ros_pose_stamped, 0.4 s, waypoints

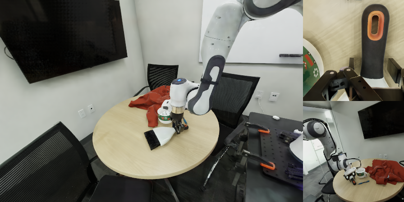R 557 16 21, 10 -8 -99, -79 60 -13, 56. Camera 295 570 570, 54 -69 -47, -82 -56 -11
pose: {position: {x: 0.5572, y: 0.0162, z: 0.0206}, orientation: {x: -0.445, y: 0.893, z: -0.057, w: 0.027}}
gripper: {position: 0.0562}

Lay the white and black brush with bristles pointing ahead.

pose: {position: {x: 0.5566, y: 0.0165, z: 0.0206}, orientation: {x: -0.444, y: 0.894, z: -0.056, w: 0.025}}
gripper: {position: 0.0001}
